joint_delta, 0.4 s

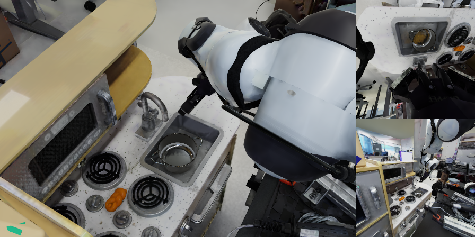R joints 27 60 -52 -109 103 127 -86, 628 -189 153, 42 21 -88, -5 98 21, 39. Camera 275 432 983, 33 -54 -78, -85 -52 0

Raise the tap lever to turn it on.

R335572589659594431476498
